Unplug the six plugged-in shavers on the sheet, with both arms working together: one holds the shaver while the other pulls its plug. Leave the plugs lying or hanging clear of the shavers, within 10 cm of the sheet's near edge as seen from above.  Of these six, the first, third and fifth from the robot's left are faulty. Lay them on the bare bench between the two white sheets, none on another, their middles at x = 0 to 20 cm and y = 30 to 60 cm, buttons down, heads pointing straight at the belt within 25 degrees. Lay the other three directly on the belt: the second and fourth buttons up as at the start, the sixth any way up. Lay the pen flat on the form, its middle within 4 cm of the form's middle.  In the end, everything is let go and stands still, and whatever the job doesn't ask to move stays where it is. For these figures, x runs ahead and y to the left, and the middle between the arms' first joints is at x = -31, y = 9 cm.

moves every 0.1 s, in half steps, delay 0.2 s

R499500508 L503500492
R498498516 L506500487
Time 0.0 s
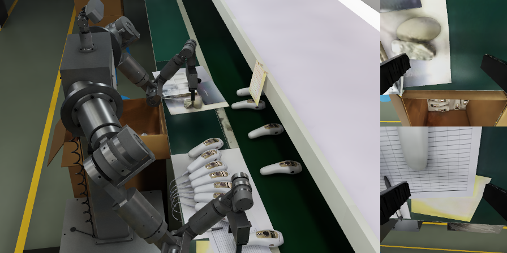C535 R536816512500600502517502401096e484798497 L497812775501600500515500401096e447797768

R488498551 L522500459
R484498584500498498500 L538500433
R480496606503492496500 L549498412
R476498622503490494500 L557498401500498498500
R475500626503486492462 L539498397501496492460
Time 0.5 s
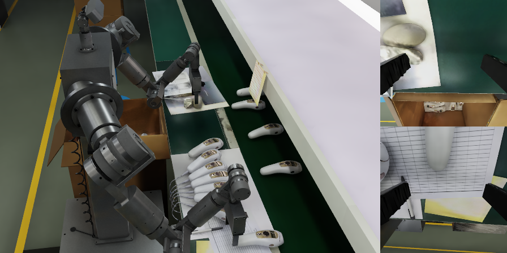C535 R533815529501600502520502402096e483799507 L505812761501600500515500401096e450797760

R473498625505484491462e483504562 L520498392499494490460
R473498625505484491487e481502560 L492500388500490488460
R476500624503484490500 L473500385502490484469
R475500626505484491500 L455504382502490484490
R473500625505484493500 L441506380500490486500
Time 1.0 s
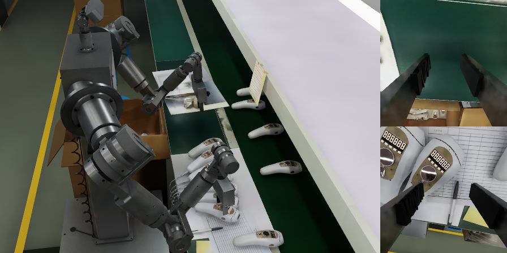C535 R527815564510599506533503406059e478799526 L508812731512599502523499403032e447797739

R472498623503486492500 L437510380500490486500
R473498625503484490500 L437510380502490486500
R473498625505484491500 L435510379502490486500
R472498623505484491500 L433510379500490486500
R474502623503484490500 L414508386500492488500
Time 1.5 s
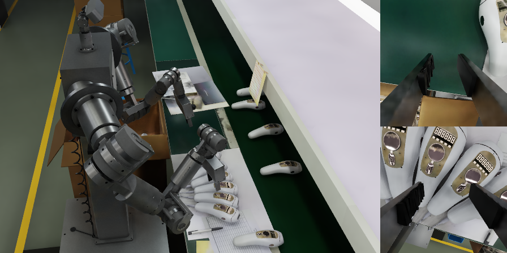C535 R520815598517598513547503412059e471796545 L491814698526596506534497406031e427801721

R474502623503484492500 L398508394502492488500e416498469
R472504623503484492500 L425506430501494492500e453500489
R472508623503486490500 L455502463
R474508609505486493500 L478500483
R478508598503488494500e505474533 L494500497
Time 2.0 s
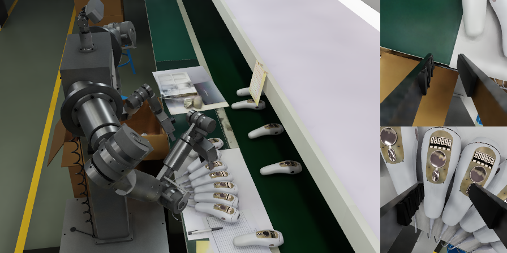C535 R514817633524595519560501420059e466791559 L471815675534594509540494408030e410801713

R487504563501494496500e515482518 Le518504513
R496498528501496496500 Le522504513
R496500512 L504498501
hold
hold
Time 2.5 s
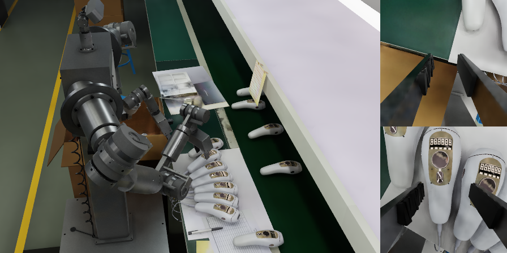C535 R510818647526594522565500424059e466786565 L471815675534594509540494408030e411801713

hold
hold
hold
hold
hold
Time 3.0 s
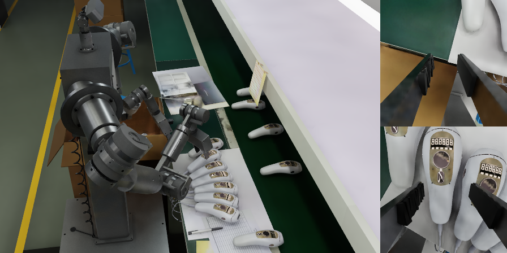C535 R510818647526594522565500424059e465787565 L471815675534594509540494408030e411801713

R498504502
R493510503
R490524502502502500500
R485538504502504500500e500512484
R490540501e509510483 Le517502511
R500536498 Le520502513
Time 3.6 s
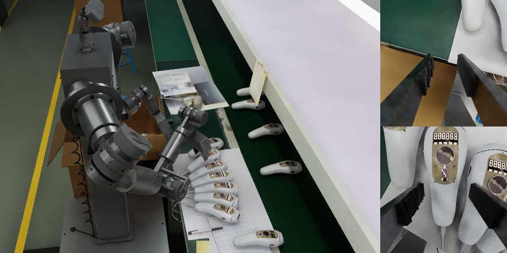C535 R508823649526594523564501423059e464788564 L471815675534594509540494408030e412801713

R500530498
R500526498
R500524498
R500524498e514502490
R500514500e519500493
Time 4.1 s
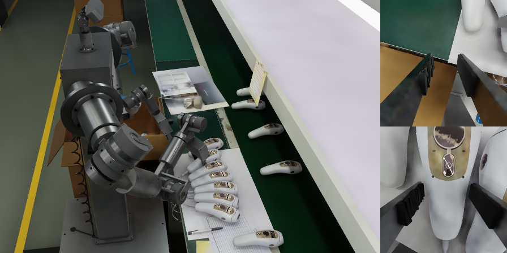C535 R508831648526594523564501423059e464790561 L471815675534594509539494408030e414801714

R504504499 Le517502511
R502502500498500500460 Le515502510
R500502500500500500460
R500500500500500500460
R500500498500500502460
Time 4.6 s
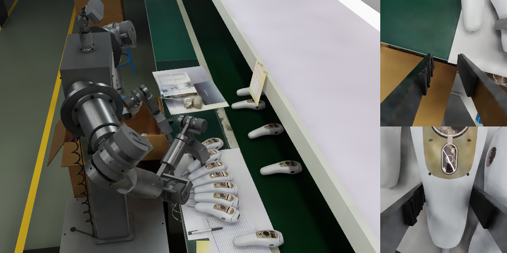C535 R508833649526594522564501423051e466791560 L471815675534594509540494408030e415801715

R500500500500500500460
hold
hold
R500494500 L501500494
R500486500 L504500488498500498500
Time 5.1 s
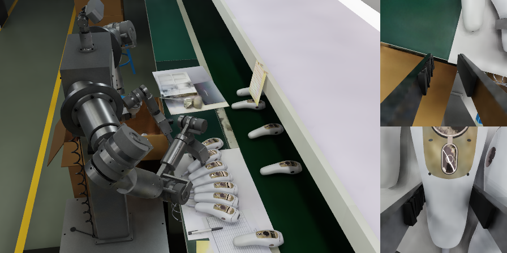C535 R508833648526594522564500423051e466790561 L471815675534594509540494408030e415801715

R497472508501510508490 L511498465490500497500
R492462515502522516490 L516498444484500498500
R488472525503532523490 L521496428480500499500
R484486528504540529490e516460541 L524496417476500497500e520492487
R487494522503532523490e521470525 L521496426478500497500e525494496
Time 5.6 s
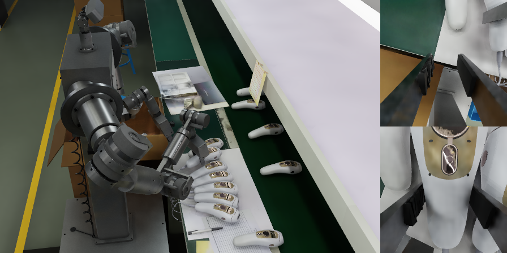C535 R506827651518596519549508413051e467786566 L474815663536593498539483410030e416800713

R496496516500522514490 L521496440484500498500
R497498510501512508490 L511496463490498499500
R497498504 L504498484
L503500494e521500509
Re513498496 Le518502513
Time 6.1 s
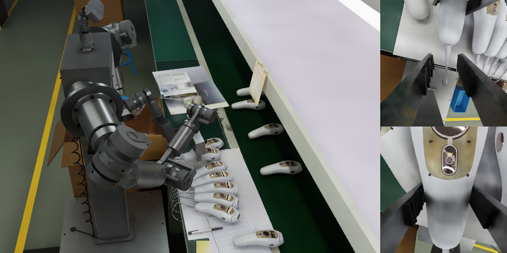C535 R504826655509598518531515406051e469780571 L479814649538591486539470413030e419799710

Re513498496
R504500499
hold
hold
hold
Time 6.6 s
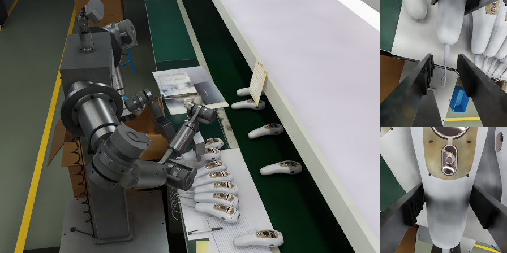C535 R504826654509598518531515406051e470780571 L479814649538591486540470413030e421799711

hold
hold
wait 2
L503510496498502500500
L505518495
L513538494
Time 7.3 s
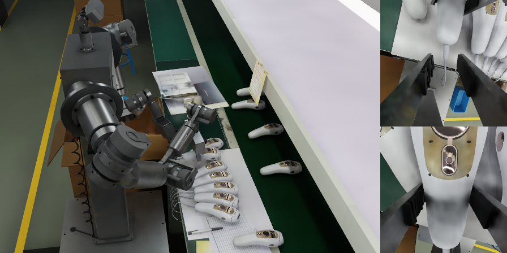C535 R504826655509598518531515406051e471780570 L479815648538591485539469413030e422799712

L522556489498500502500e519510535
Re519498493 L515542494e524506532
Re524498491 L512522502
R504500499 L506512499
L502504500
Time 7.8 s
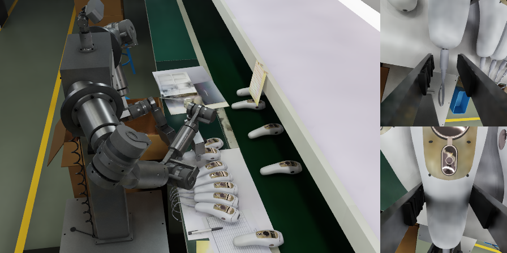C535 R504826655509598518531515406051e473780570 L483825646538591484538469413030e424801717

L500502500500500500470e513500510
L500500500500500500470e513500508
L502500502500498500492
L500500500500498500492
L500500500500500500492
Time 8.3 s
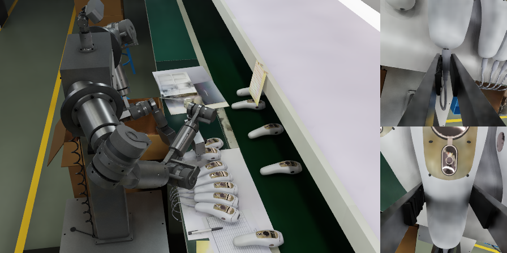C535 R504826655509598518531515406051e473780570 L483825646537591484538469413009e426801719

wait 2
L498500500
L496498499
L483496493
Re519496493 L471494488
Re524496491 L475496490e506500503
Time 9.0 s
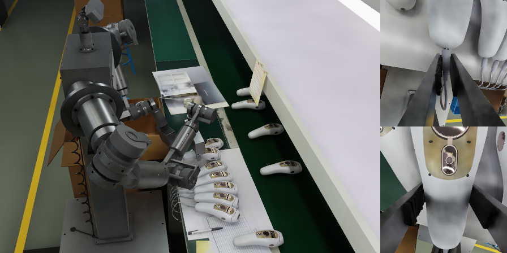C535 R504826655508598518531515406051e474780569 L481825646538591484538469413009e426801719

L485496494e513498508
L496498499
hold
hold
hold
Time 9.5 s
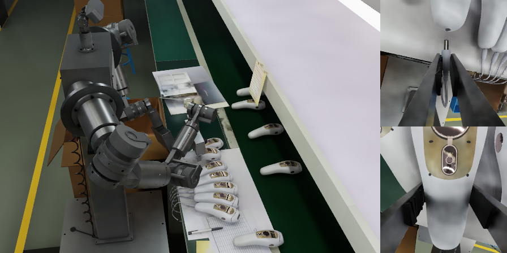C535 R504826655509598518531515406051e476779569 L478824644538591484539469413009e426800718

hold
hold
hold
R504496501
R508494501
